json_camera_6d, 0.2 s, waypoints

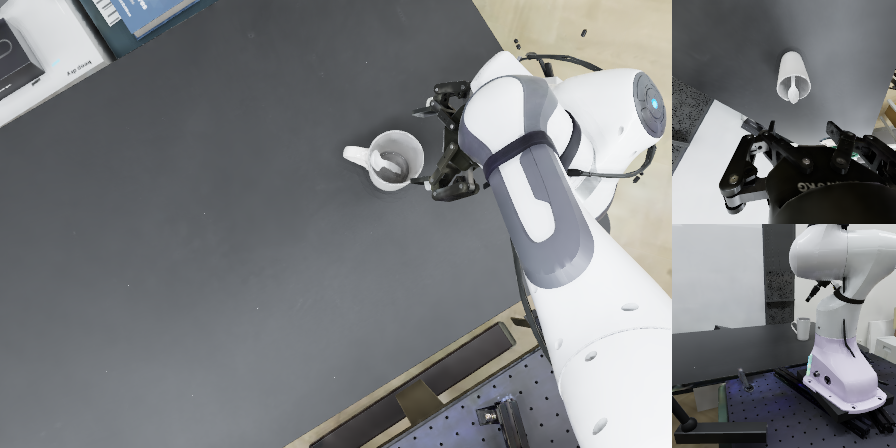R 108 -103 1030, -59 5 81, -3 100 -8, 88. Camera 1255, 1 -8 -100
{"arm": {"position": [0.108, -0.103, 1.030], "rotation": [0.807, 0.071, 0.587, -0.031, 0.996, -0.078], "gripper": 0.088}}

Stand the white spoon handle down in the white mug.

{"arm": {"position": [0.108, -0.106, 1.030], "rotation": [0.804, 0.067, 0.591, -0.025, 0.997, -0.078], "gripper": 0.088}}
